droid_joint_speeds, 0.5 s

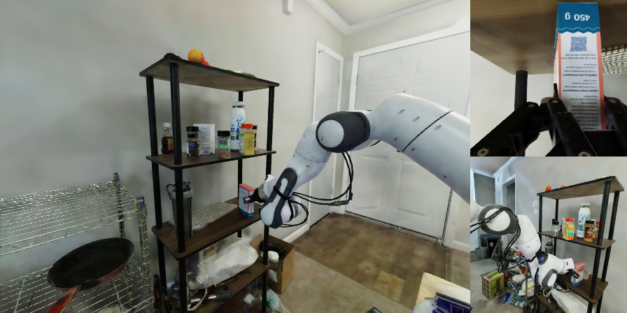R joints -7 54 -4 -101 -2 214 7, 795 -145 -263, 82 -15 -55, 18 98 0, 32. Camera 126 541 149, 74 -65 -17, -66 -75 1

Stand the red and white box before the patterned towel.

[-0.01, 0.00, 0.01, 0.00, 0.00, 0.00, 0.00, 1.00]
